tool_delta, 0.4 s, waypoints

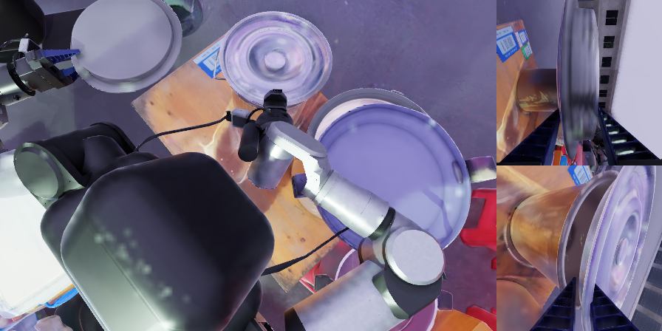R 73 661 334, 1 69 72, 1 -72 69, 17. L -447 615 437, 88 3 47, 2 -100 2, 51. Camera 958, 0 97 22, 100 0 0

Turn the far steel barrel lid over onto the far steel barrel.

R501494506500500500483 L500500500500500500458
